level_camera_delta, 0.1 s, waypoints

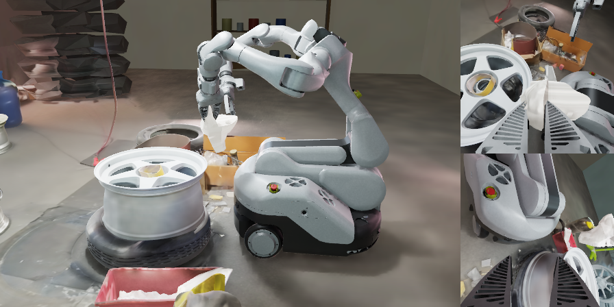R 4 539 2048, 10 68 -73, -34 -66 -67, 84. L -83 429 1595, -4 81 59, 94 -17 29, 30. Camera 1073, 0 34 94, 100 0 0

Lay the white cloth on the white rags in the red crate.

R500500500499500498502 L494527425498474487490
